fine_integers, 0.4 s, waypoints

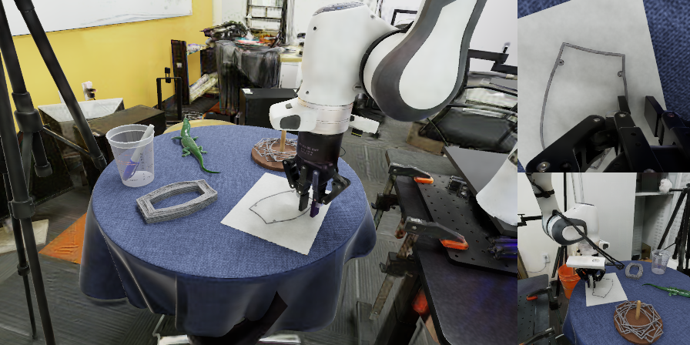R 393 70 21, -2 1 -100, -85 52 2, 23. Camera 413 556 378, 15 -84 -52, -98 -21 6
39298,6995,2139,15276,-27268,-277,2286

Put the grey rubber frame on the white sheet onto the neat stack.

40103,6781,1504,15250,-27511,7,2255
